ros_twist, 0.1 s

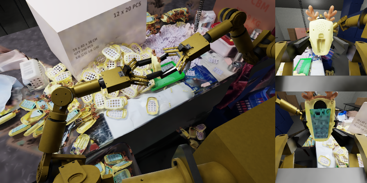R 396 42 351, 8 91 -41, 100 -9 -1, 66. L 397 48 374, -7 -100 0, -100 7 0, 66. Camera -33 356 927, 52 -26 -81, -46 -89 0

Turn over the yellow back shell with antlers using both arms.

right_twist: {linear: {x: -0.002, y: 0.020, z: 0.006}, angular: {x: 0.66, y: -0.09, z: 0.00}}
right_gripper: {position: 0.062}
left_twist: {linear: {x: 0.002, y: -0.002, z: 0.011}, angular: {x: 0.67, y: -0.09, z: 0.01}}
left_gripper: {position: 0.055}
